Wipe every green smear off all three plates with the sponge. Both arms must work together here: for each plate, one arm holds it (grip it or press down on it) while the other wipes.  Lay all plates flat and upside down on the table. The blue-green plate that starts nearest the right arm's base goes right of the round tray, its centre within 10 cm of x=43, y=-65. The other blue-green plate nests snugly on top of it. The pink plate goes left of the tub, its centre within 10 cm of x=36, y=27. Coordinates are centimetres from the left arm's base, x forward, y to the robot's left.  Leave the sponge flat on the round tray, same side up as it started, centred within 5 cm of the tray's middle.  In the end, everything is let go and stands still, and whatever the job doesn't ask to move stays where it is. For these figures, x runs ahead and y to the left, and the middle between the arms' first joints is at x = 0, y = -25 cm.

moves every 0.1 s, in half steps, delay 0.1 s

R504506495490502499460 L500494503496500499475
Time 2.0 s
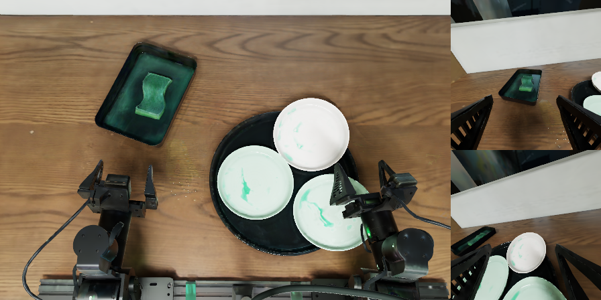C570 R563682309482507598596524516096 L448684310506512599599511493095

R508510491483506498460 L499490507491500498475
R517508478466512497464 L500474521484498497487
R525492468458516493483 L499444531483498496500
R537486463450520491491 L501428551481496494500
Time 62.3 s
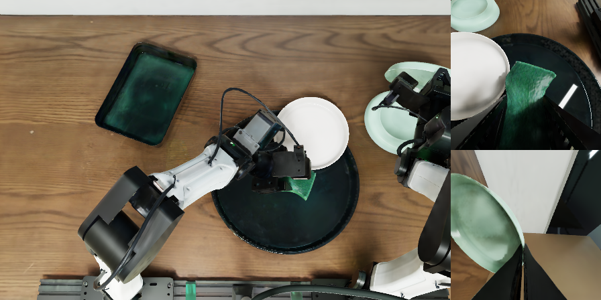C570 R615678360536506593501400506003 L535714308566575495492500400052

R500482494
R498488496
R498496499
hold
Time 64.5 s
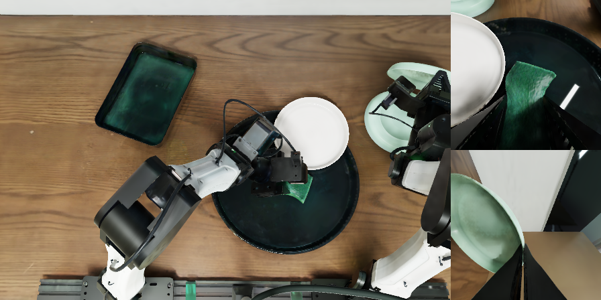C570 R617683361537497593498400498003 L536724309566575495492501400052

R496522505496496505498 L495506496
R495510503 L495506496
R496504502 L495508496
R496504502 L495506496
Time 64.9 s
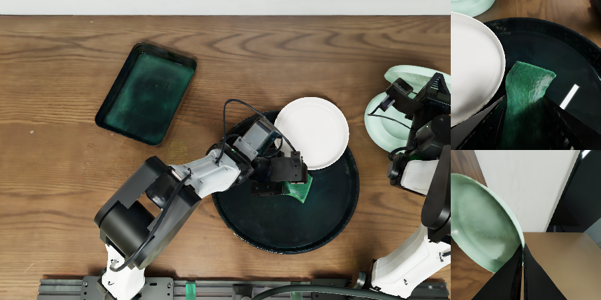C570 R617685361536500593500400500003 L536724309566575495492501400052

L495506496
L495506496
L497504497
L497504497
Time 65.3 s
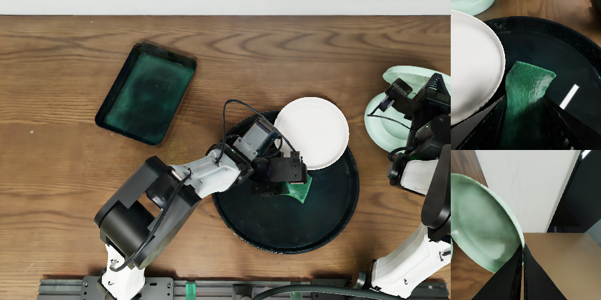C570 R616686361535500594500400500003 L535724309566575495493500400052

L497504497
L497504497
hold
hold
R496502489493502502540 L498502499500500500523
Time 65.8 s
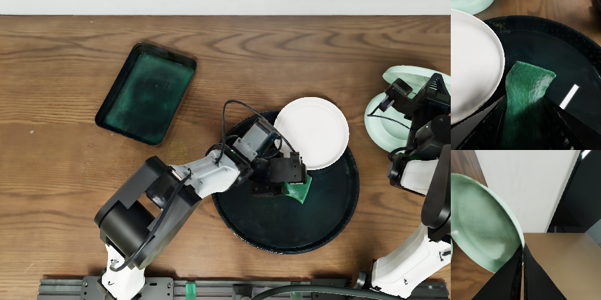C570 R616686361535500594500400500003 L535725308566575495493500400052

R491504479485502505540 L498502499500500500523
R486508461474502509540 L500500500500500500513
R482488447472502508521 L503496503
R482492447471502509513 L505476507504500495500
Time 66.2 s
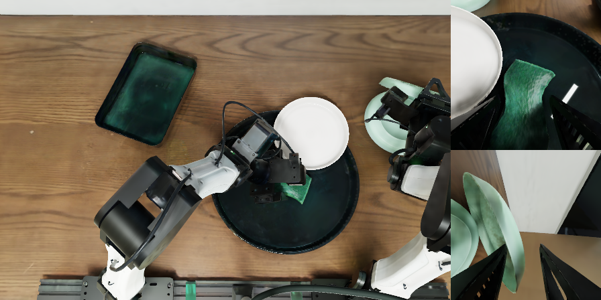C570 R614694356535520592508402519059 L535725308566575495493500400074

R484504452471502509500 L508454509505500494500
R489522458468502509500 L508432509505500494500
R489536461467502511500 L509410511508500494500
R491540468467502511500 L509394532508492491500
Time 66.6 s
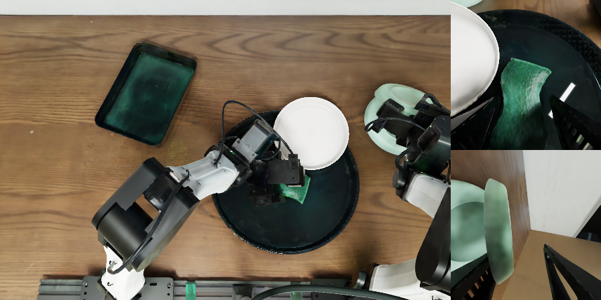C570 R611702347532545584517411542061 L533723306563577492493496400074

R492540472468502509500 L508388552505484491500
R497534482471502509500 L499418571491466498500
R501524493475502507500 L492448586479452506500
R506514502480500504500 L484466600471436509500
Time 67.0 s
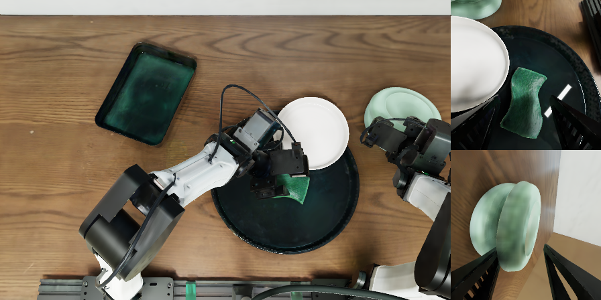C570 R608715339526567570525425562061 L533713311562578495504490401074

R505518504483500504500 L481482608464428511500
R501512496487500502500 L475492608457422513500
R498502490494500500500 L474492610457418513500
R493490478 L475488611461416511500
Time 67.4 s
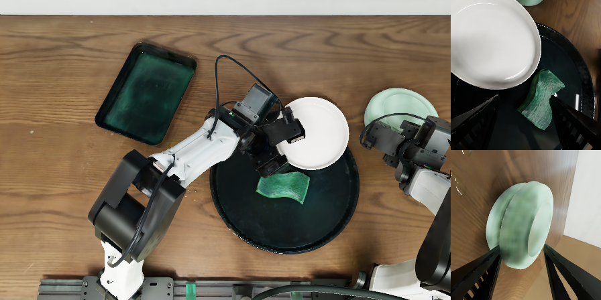C570 R607718338524572565527431567061 L529714325555583498540471413074

R489482464 L475486611464414511500
R487444460 L475486605465416510500
R491402471 L475488602468420509500
R496388489508500494500 L478490584475436507500
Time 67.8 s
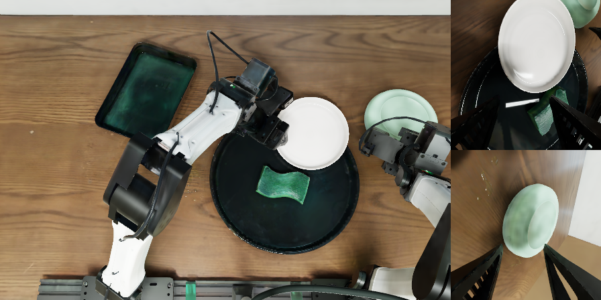C570 R604715330522577560529436571061 L526714339548588501573461443074

R503388505512500492500 L482490569483448504500
R508414518512500492500 L494490540493470502500
R510440516509500492500 L503490521497484500500
R509460514508500494500 L504488514500492500500
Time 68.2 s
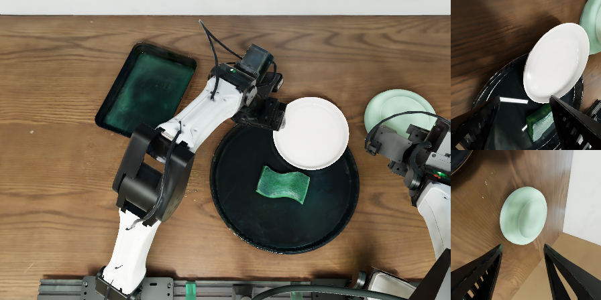C570 R604705329523575562529434570061 L525714344545589503583459461074

R508466509507500495500 L501488517
R506466511507500495500 L501488520
R506466511507500495500 L501488520
R506468511507500495500 L500488518
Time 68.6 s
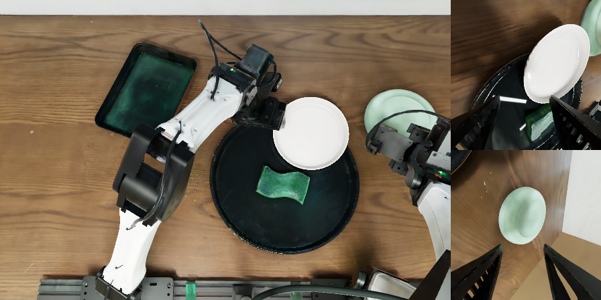C570 R604704330523575562528434569061 L525714344545589502583459463074

R506478508504500495500 L500488518
R503490503 L500490516
L499494510
L499500504
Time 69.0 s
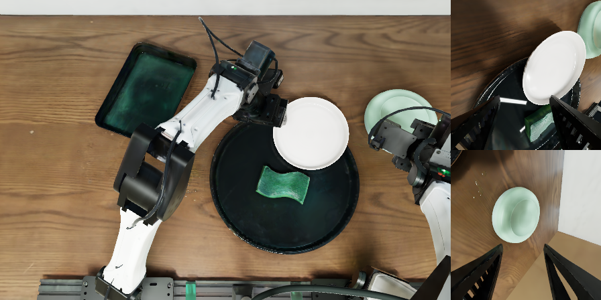C570 R604701331524573564528432568061 L526713346545589504583459462074

hold
hold
hold
hold
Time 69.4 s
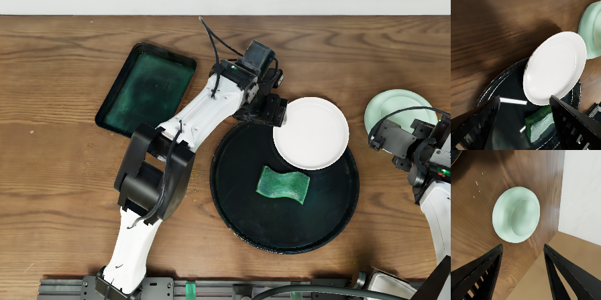C570 R604701331524573564527432568061 L526713346545589504583460463074

hold
L497512500499500502466
L494526500497500500466
L500544500496500502483
L503554500
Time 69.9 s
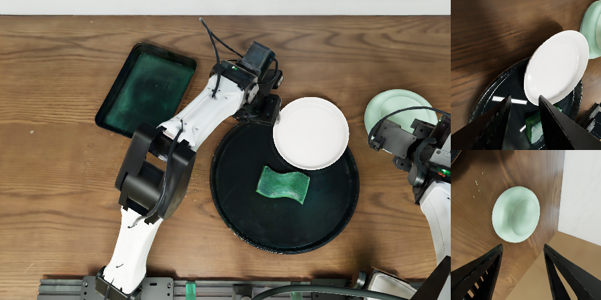C570 R604701331524573564527432568061 L526715347545589504584460463041

L505556497
L509554492
L512546492
L515540495496500502500
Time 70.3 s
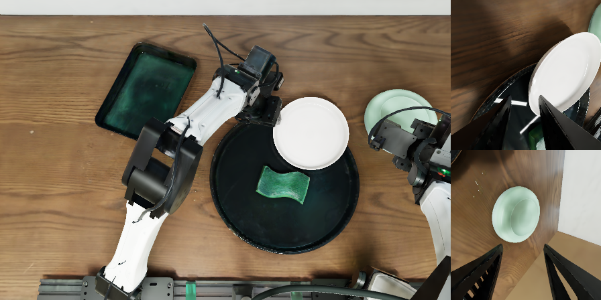C570 R604701331524573564527432568061 L527722349545589504584459464041

L518528494
L524514497503502497500
L521500500
L515496498
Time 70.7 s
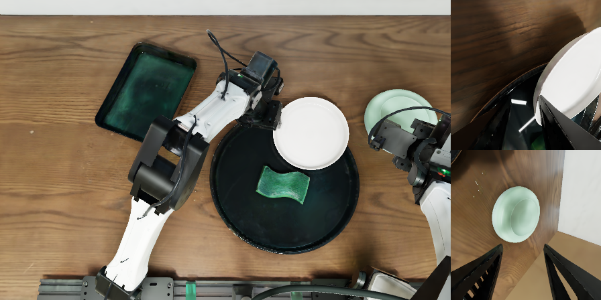C570 R604701331524573564527432568061 L529726349545589504584459464041

L510498495
L510498495
L510498495
L510498495
L508498494
L505500494
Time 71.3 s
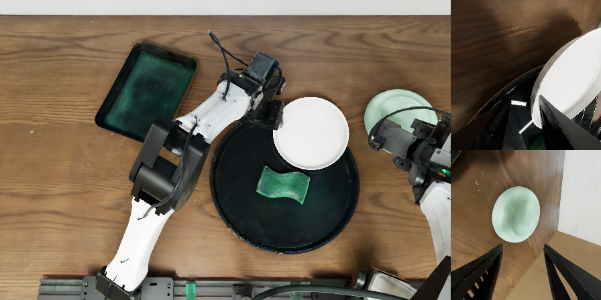C570 R604701331524573564527432568061 L530726348545589504584459463041

L501500496
hold
hold
hold
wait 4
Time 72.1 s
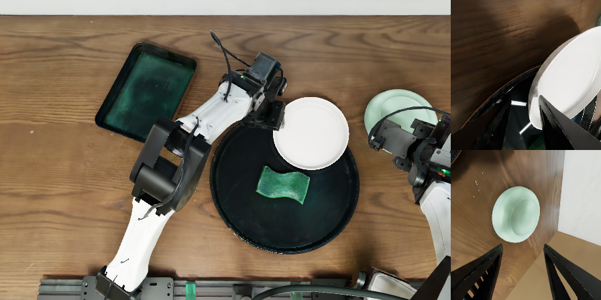C570 R604701331524573564527432568062 L530726348545589504583459463041

hold
hold
hold
L503496500500500500460
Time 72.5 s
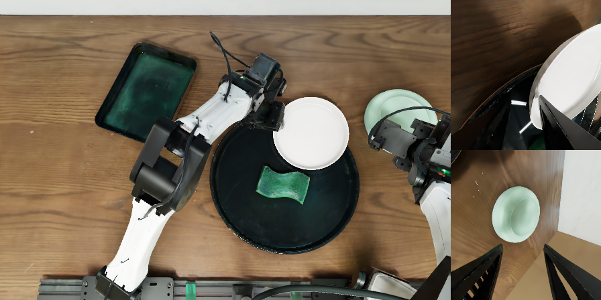C570 R604701331524573564527432568062 L530726348545589504584459463041

L506496500500500500460
L506496500500500500484
L499502504
L500482506505498504500
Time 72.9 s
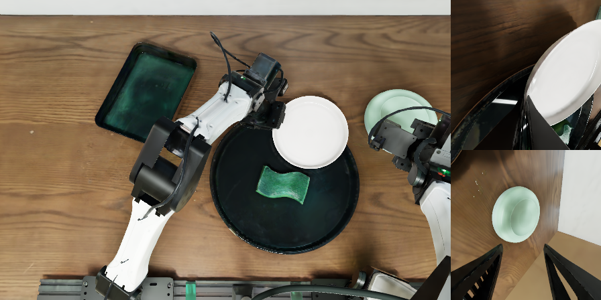C570 R604701331524573564527432568062 L531725347547588502583457463004

L501462508507498501500
L499442510507500501497
L498420511508500499497
L486400538518500497497
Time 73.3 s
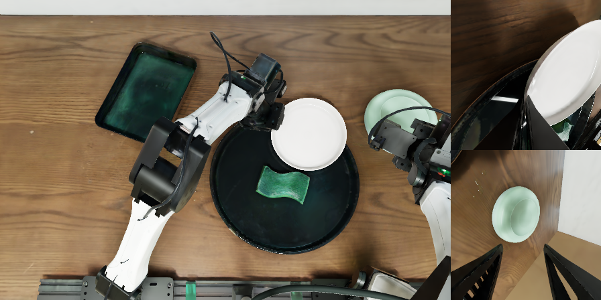C570 R604701331524573564527432568062 L529725345543590499585459466004

L475382563529500494497
L450384589542504494497
L417396608551506496497
L394406619558508500497
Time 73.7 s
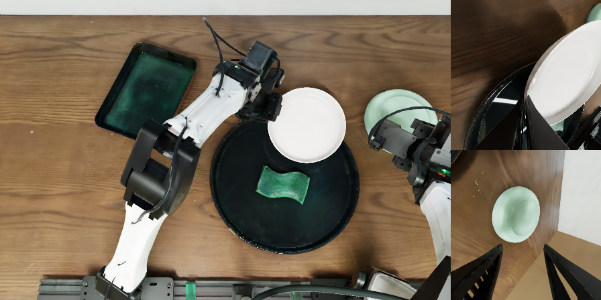C570 R604701331524573564527432568062 L523714353545589510583462460004

L385410617561510506497
L375414598560510513497
L368420584558510519497
L359422574557510523497
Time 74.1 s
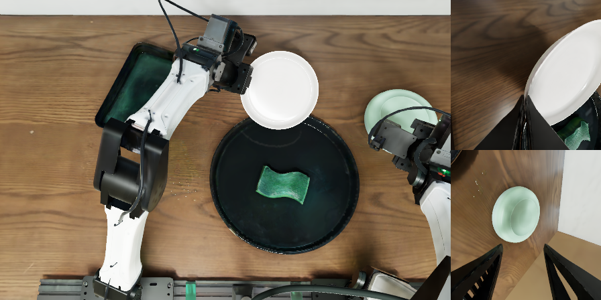C570 R604701331524573564527432568062 L505703371544583535583477449004

L355420570557508526497
L348418559555506532497
L345418551553504533497
L344418539552502537497
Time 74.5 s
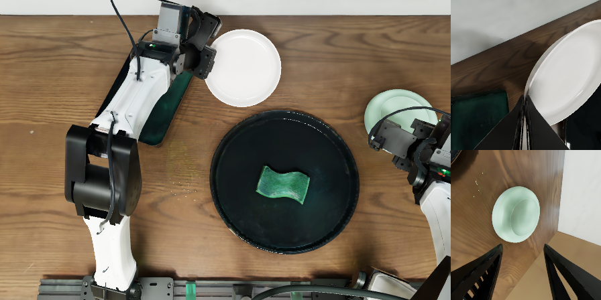C570 R604701331524573564527432568062 L482694382535575557584501446004

L341420531550500540497
L338424518546498545497
L338426510543496548497
L334430496542494552497
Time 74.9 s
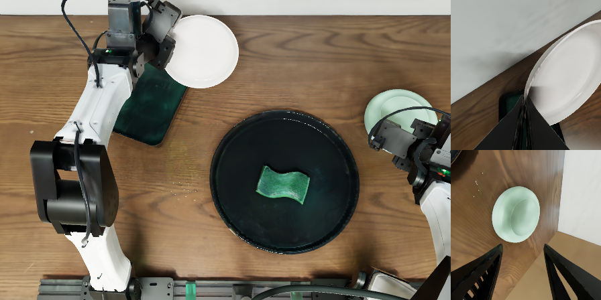C570 R604701331524573564527432568062 L457684387521563574582530451004

L333434488539492555497
L332440473535488557497
L334444465533486560497
L336454451528482562497
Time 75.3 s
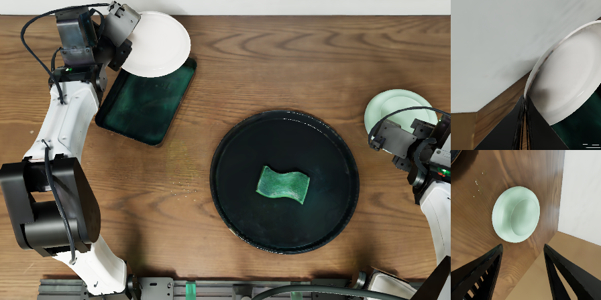C570 R604701331524573564527432568062 L431677385502549587573559466004

L340462440526480565497
L345480426519476567497
L348494418516474567497
L356508407510472567497
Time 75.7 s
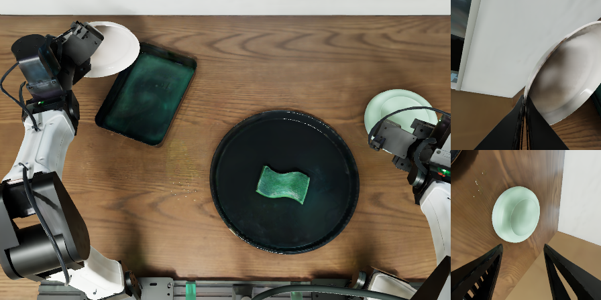C570 R604701331524573564527432568062 L406674376479531593554583485004

L361518398508468568497
L373522387502466568497
L380524379498462567497
L399526388494464559497
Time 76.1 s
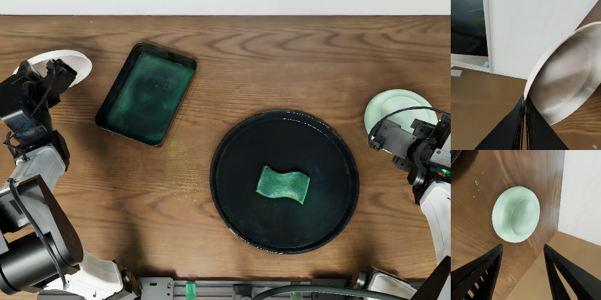C570 R604701331524573564527432568062 L385678358456512589524597499003

L412532400492466552497
L439544433491474535497
L457564458486482519497
L474556478486488509497
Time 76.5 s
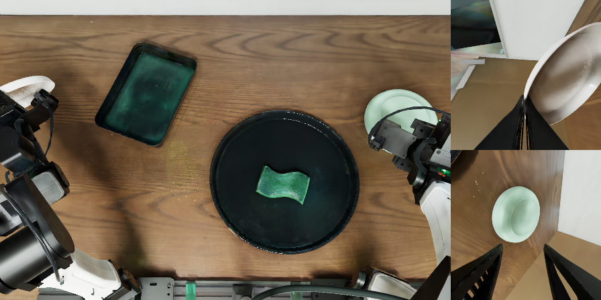C570 R604701331524573564527432568062 L375681346444500583502600501003

L479538487492492506497
L481520491495492503497
L481516491496494502498
L482512490497494500498
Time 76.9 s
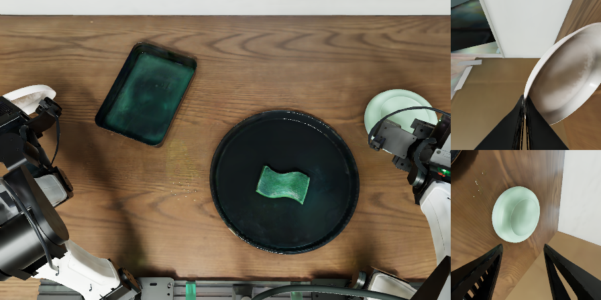C570 R604701331524573564527432568062 L375684346443501582500600499003

L482512490497494500498
L484512491497494500498
L482512493497494500498
L487510494
L490504496
